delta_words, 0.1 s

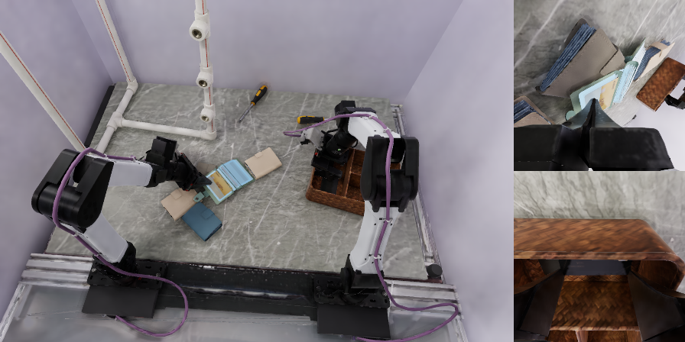R 260 864 545, -25 97 7, 31 1 95, 85. L -142 874 495, 54 73 41, 58 -68 45, 0. Camera 910, 2 85 52, 100 -2 0

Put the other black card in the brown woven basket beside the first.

R left 1 down 18 near 5 tipnear 1 cw 1 tipright 1 close 7 L left 4 down 8 near 3 tipnear 1 tipleft 1
